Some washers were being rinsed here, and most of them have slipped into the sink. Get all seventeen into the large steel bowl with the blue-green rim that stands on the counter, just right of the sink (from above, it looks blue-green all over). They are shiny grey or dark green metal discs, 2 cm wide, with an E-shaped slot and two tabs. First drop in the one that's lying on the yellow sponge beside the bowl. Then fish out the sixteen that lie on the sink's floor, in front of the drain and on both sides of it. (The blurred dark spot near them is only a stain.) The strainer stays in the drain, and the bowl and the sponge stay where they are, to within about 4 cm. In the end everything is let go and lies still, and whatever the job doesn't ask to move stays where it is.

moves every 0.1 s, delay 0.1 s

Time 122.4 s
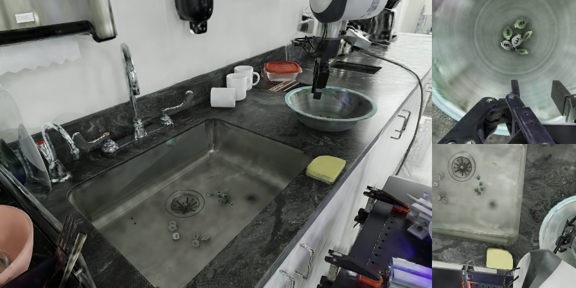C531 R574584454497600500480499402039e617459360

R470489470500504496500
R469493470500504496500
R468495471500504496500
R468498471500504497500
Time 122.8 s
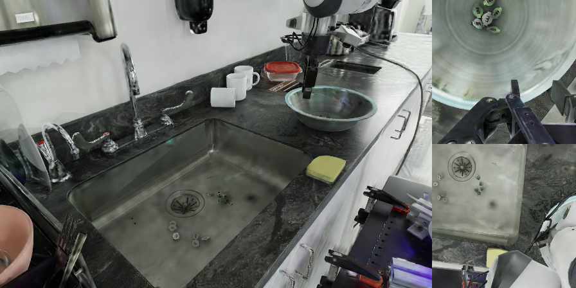C531 R561581444497600500475499403039e618458355

R468500472500504497500
R468502472500504497500
R467503472500504497500
R466505472500504498500
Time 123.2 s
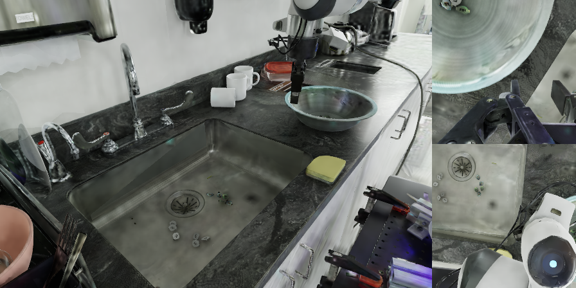C531 R551581435498600499472499404039e617458353

R466507472500504498500
R465509473500504498500
R463512474500504498500
R462514475500504499500
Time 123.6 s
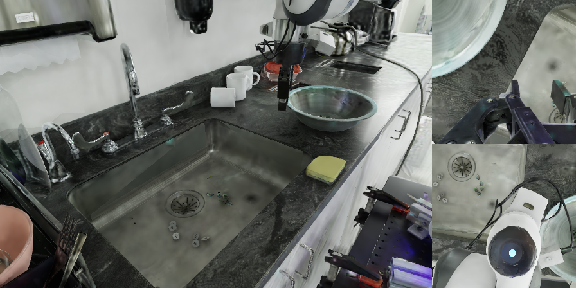C531 R543582426499600499469499405039e615458352

R460517476501504499500
R459518478501505499500
R457519478500505499500
R457520479500504499500
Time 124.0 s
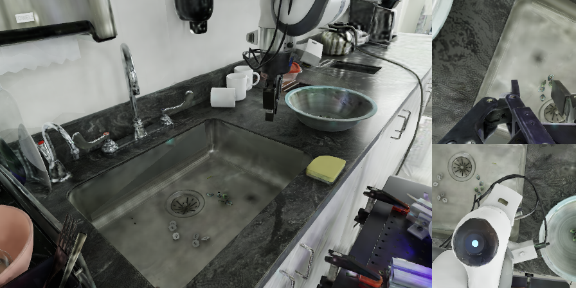C531 R533585417500600499466499406039e612458353

R456520480501504499500
R456522481501504499500
R456522481501504499500
R456523481501504499500
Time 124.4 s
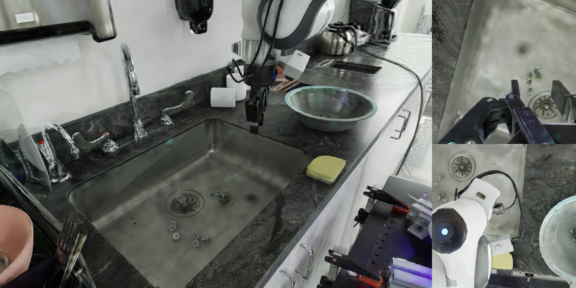C531 R523589408499600499462499407039e607460355

R455524481501504499500
R455525481501504499500
R455526481501504499500
R455527481501504499500
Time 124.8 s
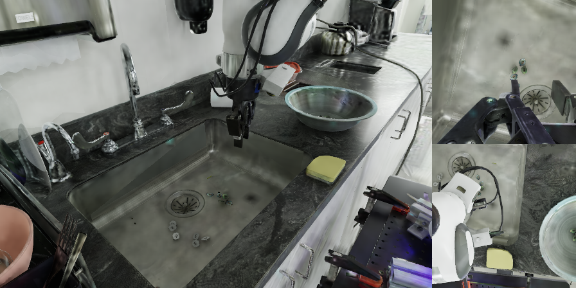C531 R512594400499600499459499409039e600462358

R455528480501503499500
R455529480501503499500
R455530480501504499500
R456531480501504499500
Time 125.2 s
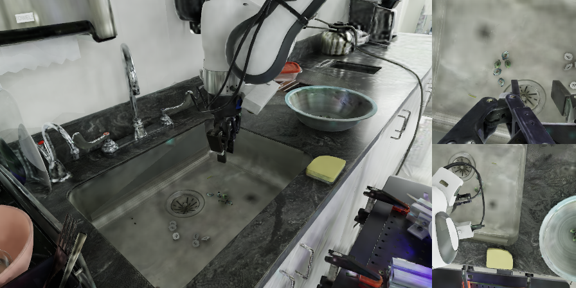C531 R502599393500600499456499410039e593465361

R456532480501504500500
R456534480501504500500
R456535480501504500500
R457536481501504499500
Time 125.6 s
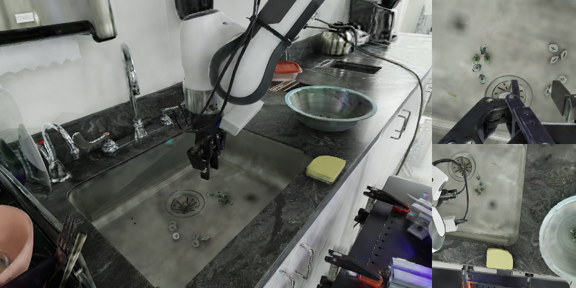C531 R492606385500600499452499412039e584470363

R458537482501504499500
R459539483501504500500
R459540484501504500500
R461543485501504500500
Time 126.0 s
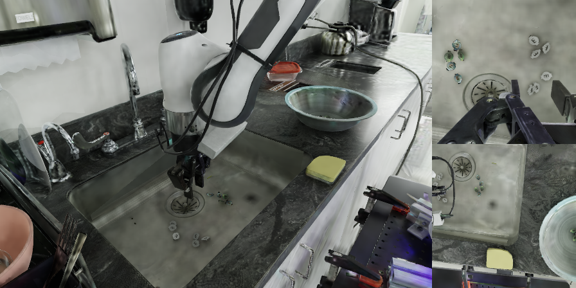C531 R483614377500600498449499414039e575477364

R462545486502504499500
R467549489502504499500
R471551492502503500500
R478542497502502500500
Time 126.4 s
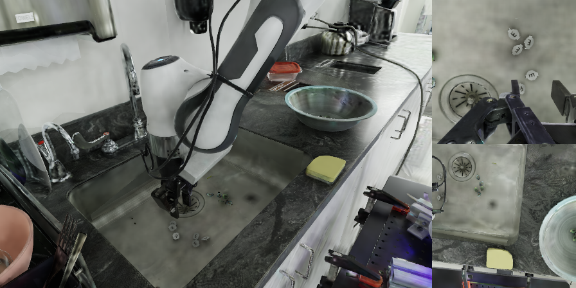C531 R474625371500600498446499416039e566485364

R484540502
R488535505
R490533505
R491530504
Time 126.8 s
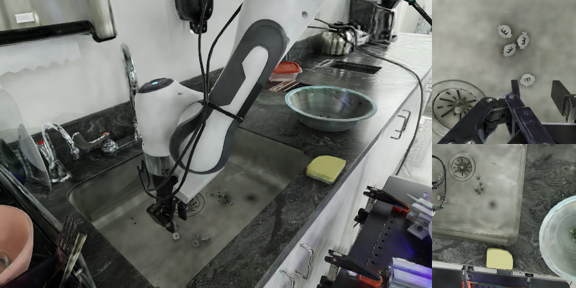C531 R473632370500600498445499417039e561491364

R492528503
R493525503
R493523503
R493519503
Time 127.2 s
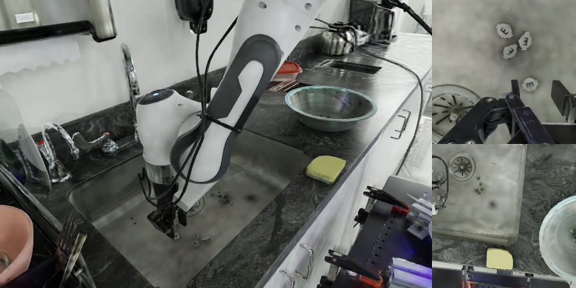C531 R472638370500600498445499417039e559495364

R494519503
R494519503
R494519503
R494517503
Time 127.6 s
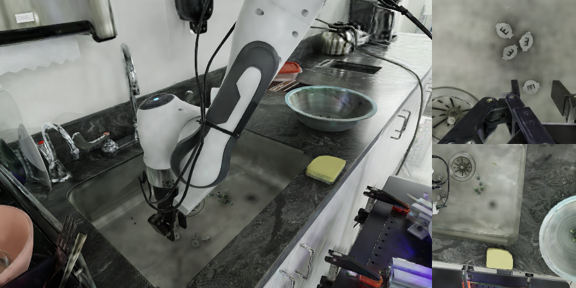C531 R472640370500600498445499417039e558496365

R494515503
R494513503
R495512503
R496511502
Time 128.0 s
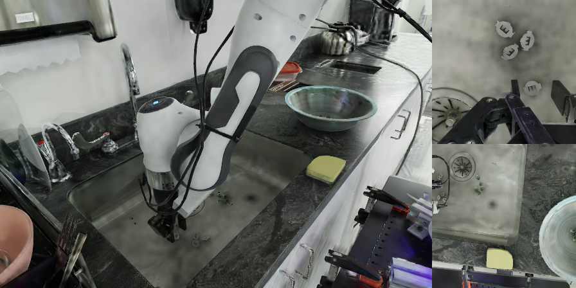C531 R471642371500600499445499417039e557498365

R497508501
R498504501
hold
hold
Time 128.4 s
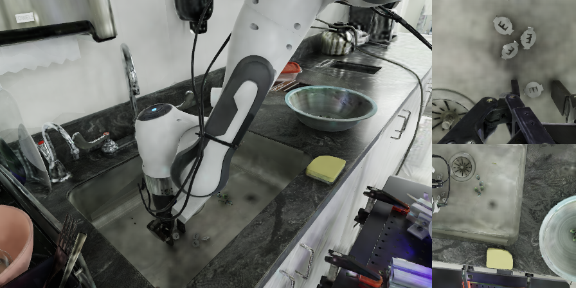C531 R470644371500600500445500417039e556500365

R501497500
R502498499
R502498499
R502498499
R502498499
R502498499
R502498499
R502498500
R502498500
R502498500
R502498500
R502498500
R503499500
R503499500
R503499500
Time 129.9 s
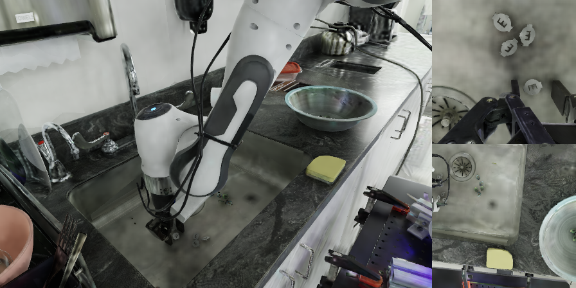C531 R470644371500600500445500417039e556500365

R502500500
hold
hold
hold
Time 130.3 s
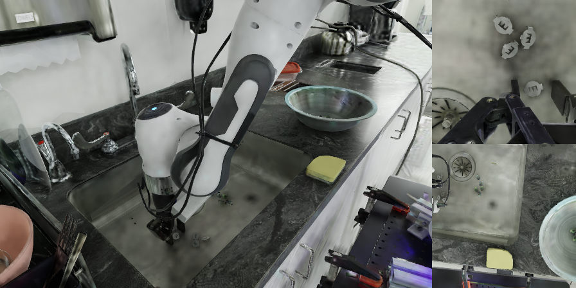C531 R471644371500600500445500417039e556500365

hold
R499500500500501500460
R499500500500501500460
R499500500500500500464
R499500500500500500473
